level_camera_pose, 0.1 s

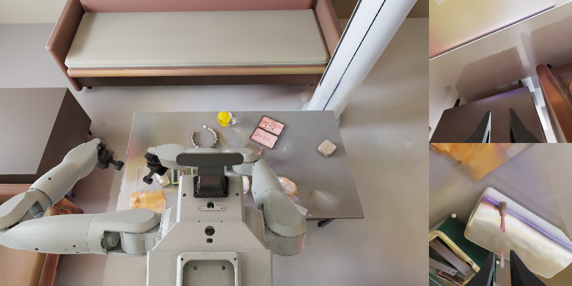R -301 1301 571, 0 100 -1, -87 1 50, 15. L -575 1230 589, -15 99 7, -38 0 -92, 18. Camera 1382, -1 86 50, 100 1 0
R425825393500600499413501550015 L356808397485599507462500408018

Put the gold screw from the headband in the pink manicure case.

R433820405498600501407498537015
